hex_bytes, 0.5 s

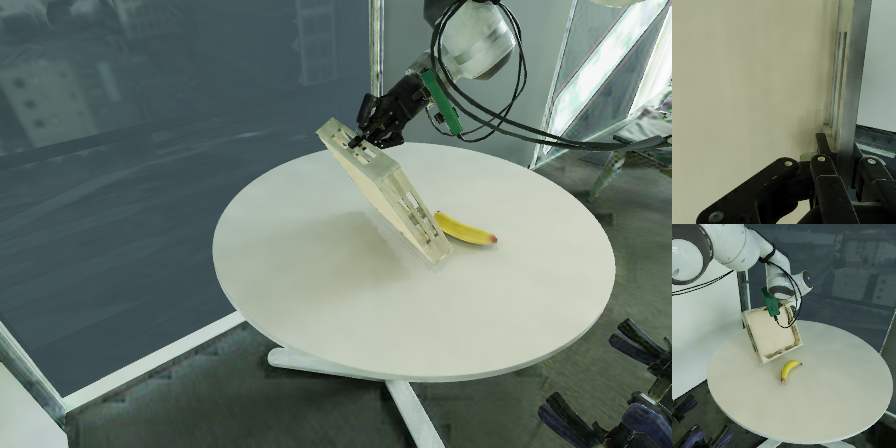R 28 306 724, -76 56 -32, -53 -83 -20, 15. Camera 570, -3 56 83, 100 5 0

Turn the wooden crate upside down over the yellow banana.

78D73152254E6138E2FFF
